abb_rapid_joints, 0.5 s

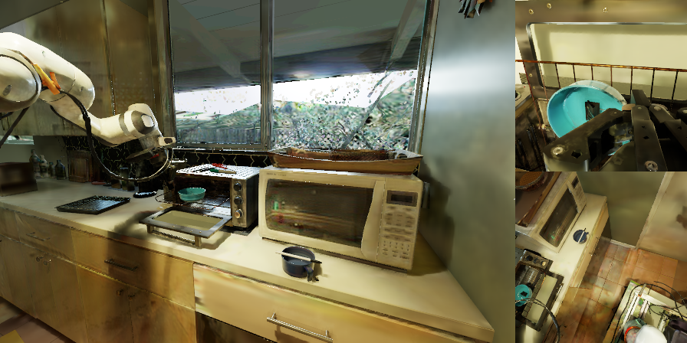R joints 0 6 21 -104 -21 115 20, 605 150 215, 18 -22 -96, -11 96 -24, 0. Camera 33 -602 431, 86 49 -17, 49 -87 0
MoveAbsJ [-0.4,5.8,21.1,-104.2,-20.7,115.1,20.3], vmax, fine, tool0;
g_MoveTo 0.0;

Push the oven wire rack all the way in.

MoveAbsJ [-0.8,-2.8,21.7,-127.9,-34.1,135.9,38.4], vmax, fine, tool0;
